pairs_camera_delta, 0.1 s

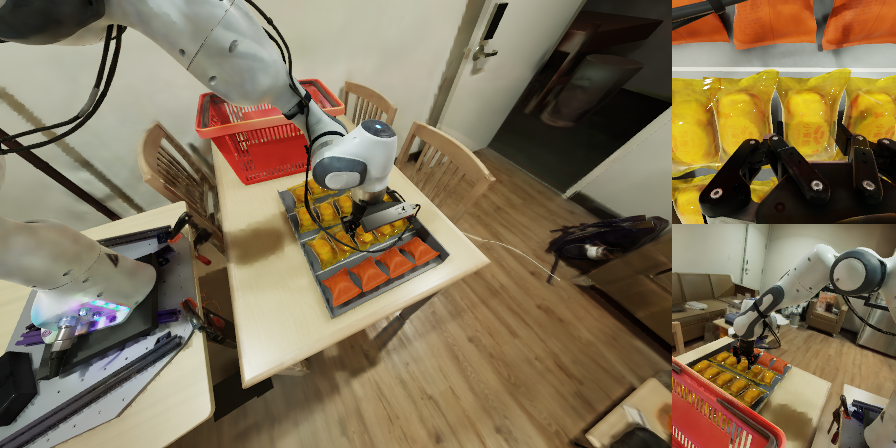R 81 24 658, 0 61 80, -90 34 -26, 59. Camera 575, -1 -61 -80

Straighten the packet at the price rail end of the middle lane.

position x=-3 y=-11 z=-15 rotation rx=-0.2 ry=-0.3 rz=+0.0 grip=-1
